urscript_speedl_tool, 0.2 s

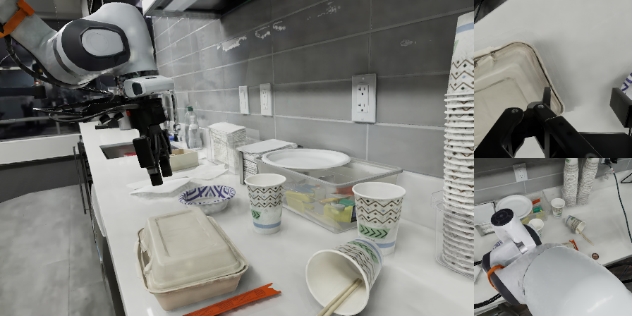R -172 175 646, 13 99 -3, 8 2 100, 65. Camera 307, -1 21 98, 100 7 0

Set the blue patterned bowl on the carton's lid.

speedl(in_tool([0.020, 0.108, -0.001, 0.27, -0.18, -0.37]), a=5)
rq_move(69)
